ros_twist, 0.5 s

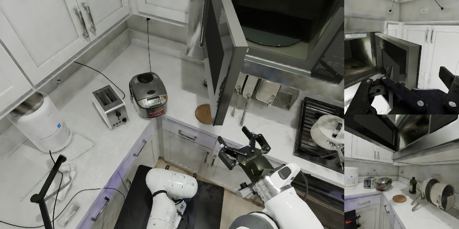R 47 -185 634, 78 62 0, -62 78 -1, 87. Camera -358 -96 1194, 60 16 -78, 25 -97 0

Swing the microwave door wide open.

twist: {linear: {x: -0.010, y: -0.009, z: 0.000}, angular: {x: 0.00, y: 0.00, z: 0.00}}
gripper: {position: 0.087}
